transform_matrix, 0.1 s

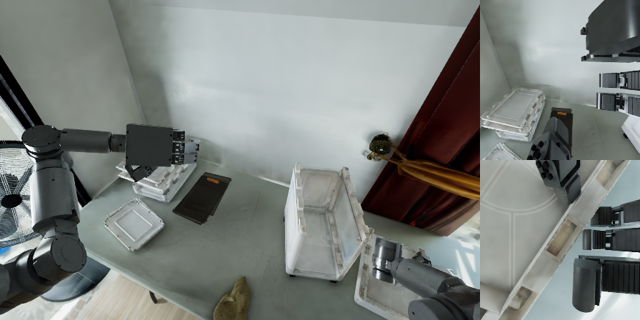R 359 -633 55, 11 10 -99, 47 87 14, 21, tips -61 -73 131, -64 -106 129, -34 -105 113, -6 -90 64. L 570 199 482, 69 21 -69, 42 -90 14, 59, tips -58 78 133, -67 142 127, -47 171 130, -11 105 32. Base. Head 0 41. Camera 54 0 904, 76 0 -65, 0 -100 0
right matrix: -0.875 0.471 0.107 0.359 0.481 0.870 0.103 -0.633 -0.044 0.142 -0.989 0.055; gripper: 0.021; thumb: -0.061 -0.073 0.131; index: -0.064 -0.106 0.129; middle: -0.034 -0.105 0.113; ring: -0.006 -0.090 0.064
left matrix: 0.588 0.417 0.694 0.570 0.387 -0.898 0.212 0.199 0.711 0.144 -0.689 0.482; gripper: 0.059; thumb: -0.058 0.078 0.133; index: -0.067 0.142 0.127; middle: -0.047 0.171 0.130; ring: -0.011 0.105 0.032
base: 0.000 0.000 0.000
head: 0.000 0.716

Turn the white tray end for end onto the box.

right matrix: -0.875 0.473 0.106 0.357 0.482 0.870 0.104 -0.635 -0.043 0.142 -0.989 0.062; gripper: 0.000
left matrix: 0.588 0.417 0.693 0.570 0.387 -0.897 0.212 0.199 0.710 0.144 -0.689 0.482; gripper: 0.062; thumb: -0.058 0.078 0.132; index: -0.067 0.141 0.127
base: 0.000 0.000 -0.001
